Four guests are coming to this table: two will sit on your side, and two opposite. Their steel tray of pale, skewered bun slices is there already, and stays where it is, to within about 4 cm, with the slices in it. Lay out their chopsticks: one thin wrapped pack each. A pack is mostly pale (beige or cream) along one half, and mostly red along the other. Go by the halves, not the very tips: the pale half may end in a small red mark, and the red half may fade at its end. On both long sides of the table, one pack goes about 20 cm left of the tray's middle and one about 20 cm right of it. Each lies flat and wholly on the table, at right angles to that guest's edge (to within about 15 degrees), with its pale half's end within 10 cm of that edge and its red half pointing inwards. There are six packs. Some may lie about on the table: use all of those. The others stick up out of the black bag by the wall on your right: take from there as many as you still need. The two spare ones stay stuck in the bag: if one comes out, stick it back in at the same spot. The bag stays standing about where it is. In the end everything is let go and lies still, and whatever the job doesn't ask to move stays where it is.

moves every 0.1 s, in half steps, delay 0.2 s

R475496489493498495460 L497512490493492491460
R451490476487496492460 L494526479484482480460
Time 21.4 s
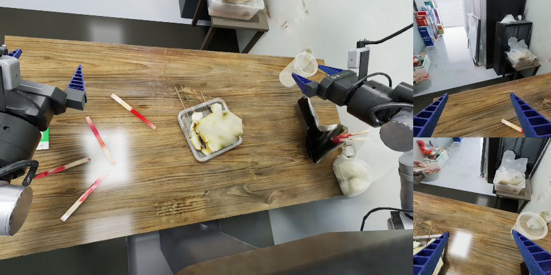C568 R607619336466556576591500541104e652593226 L452617314513524596599501486104e442590180

R433482472487492490460 L493528475483478476460
R435486472487492490462 L493524475485480478462
R435486474487492490475 L493526475487480478475
R437490472487492490489 L493528475487478478489
R437492472489492493500 L493528475485478478500
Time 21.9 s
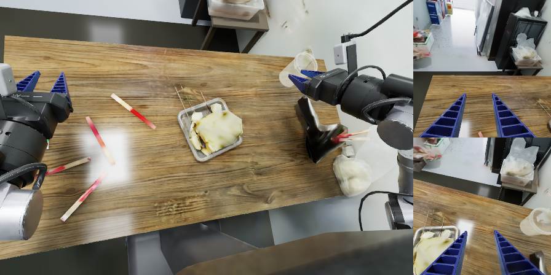C568 R595617330468566568590499543045e651592235 L450624309504535594599485501044e450597178

R437496472489492493500 L493526477485478478500
R433500474491492493500 L494524479487478478500
R433502474491492493500 L495524477487478478500
R435508472491492493500e471484555 L493526477486478480500
R437512474493492493500e474480551 L493526477486478480500
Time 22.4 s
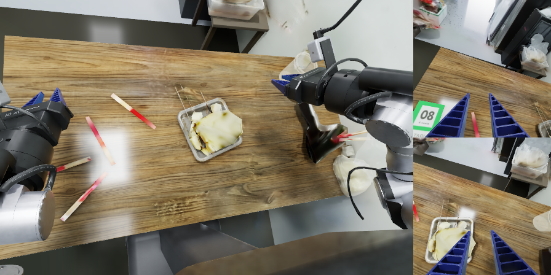C568 R580616323470575558587498548035e644591251 L448632303494548587591467524034e460604177

R443518473495492491500 L495526477485478478500
R439520472497494494500 L495524477485478478500
R439524472497494496500e465492536 L495524477485478478500
R441528475497494496500e470484535 L493526477484480480500
R446530479499494494500 L492526479484480480500
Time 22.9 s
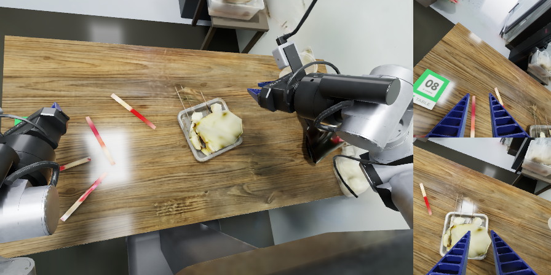C568 R562620315471581552584496554035e634590263 L447641295488564576574455550034e466608180

R444532477499492494500 L493528477485478478500
R446536477498494496500 L493528477485478478500
R446538477500494498500e466498518 L493530477483478478500e488500517
R446540477500494498500e470494518 L495530477483478478500e486498516
R450540484500494496500 L493528475484478480500
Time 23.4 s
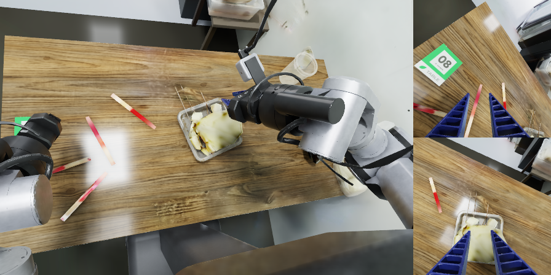C568 R547628310471582549581493558035e624590269 L445649288488577563553451570034e467610185

R448542484500492498500 L493528475484478480500
R449544486500492500500 L495530477482478480500
R451548486500492500500 L495530477485478478500
R453548488500492500500 L495528477485478478500
R455552489500492500500e472510497 L493530475483478478500e482496514
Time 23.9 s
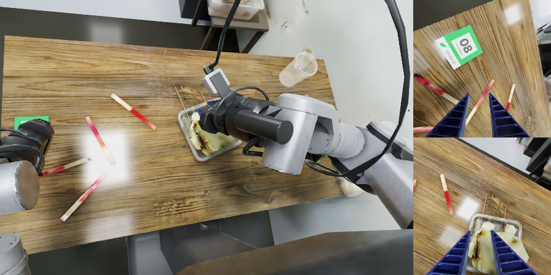C568 R533638306468582548577492563035e615592270 L444656282493587548528456585034e464611189

R455552491500492500500 L495528477485478478500e478492512
R456552495500490502500 L491530473484478480500
R456552497500490502500 L493530473484476480500
R462556499500492502500 L493530475485476478500
R460558499498490504500 L495530475485478478500e476490511
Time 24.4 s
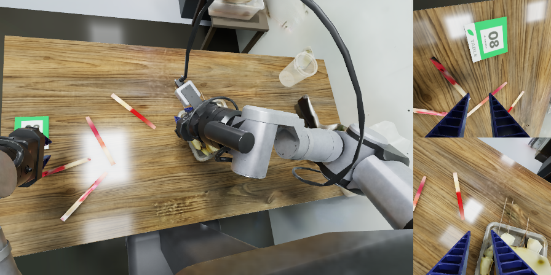C568 R521651304463581546572493570035e608596269 L443664275503594534501466594034e461610193

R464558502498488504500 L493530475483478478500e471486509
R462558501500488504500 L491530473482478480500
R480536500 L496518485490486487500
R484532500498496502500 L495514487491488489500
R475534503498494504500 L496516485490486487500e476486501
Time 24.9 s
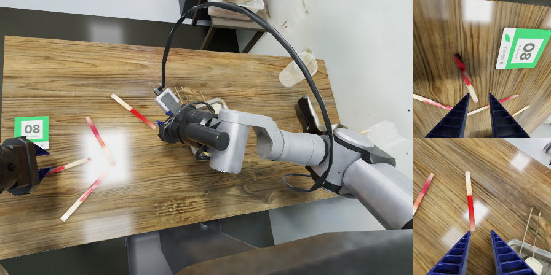C568 R510664304455579542565496576035e603598266 L441672268515596522477481596034e457608196

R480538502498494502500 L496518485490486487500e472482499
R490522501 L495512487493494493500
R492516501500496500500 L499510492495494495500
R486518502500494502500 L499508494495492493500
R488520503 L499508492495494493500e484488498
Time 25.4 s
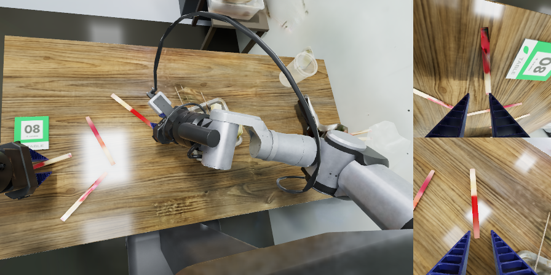C568 R506671305452579539561498579035e599600265 L441675265522596517467491594034e453606197

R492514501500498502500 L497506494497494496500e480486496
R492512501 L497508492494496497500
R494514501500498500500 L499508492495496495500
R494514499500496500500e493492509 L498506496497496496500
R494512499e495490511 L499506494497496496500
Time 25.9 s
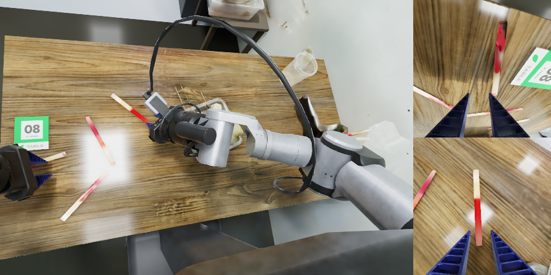C568 R503674305450578537559500581035e597600265 L440677264526596514462496592034e451604197

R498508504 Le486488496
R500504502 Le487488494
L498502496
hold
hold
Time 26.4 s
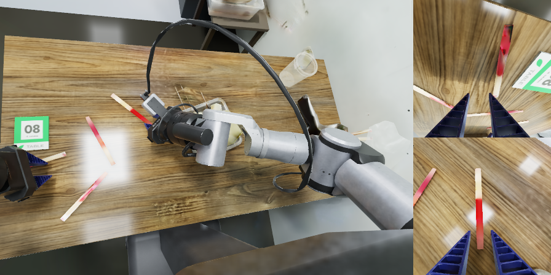C568 R502676306449578537558499581035e595599266 L440678263528595513460499592034e449603198

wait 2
R492512503 L481506510502498496500
R485524506 L459512519503498492500
R489524507500500500493 L447512526503498492494
R493518507500500500493 L450514528503500490494
R495512505500500500493 L474514517503498494493
R496508503 L495512507
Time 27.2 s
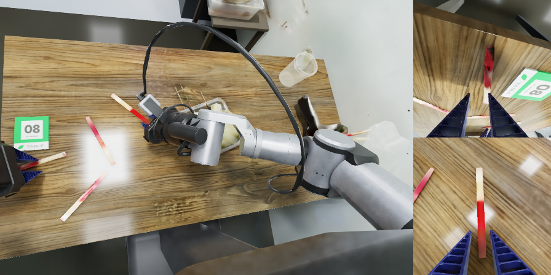C568 R499680306449578537558500581031e592599265 L433680266533593515460499592030e446601205

R498506504500498500495 L504510500500500500495
R498504502e495490511 L504508502
R500504502502500498495e495488511 L504504502500502500495
R503504504 L502504502
R502504504500500500493 L502504502500500500493
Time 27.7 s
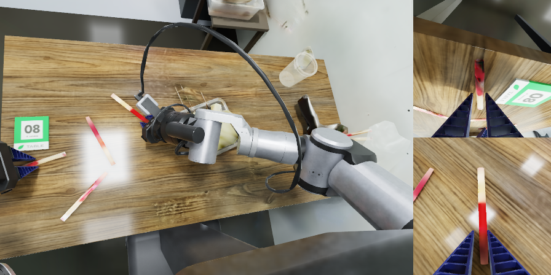C568 R498682307448577536558501582023e590598266 L431683268534593516459499591023e444599210

R502504502500500500495 L502502502500500500495
R502504502500500498482 L502502502502500500482
R502506500500500498484 L502504502502500500484
R504504498500500498490 L502502502500500500490
R506504499500500498490 L500502502500500500490
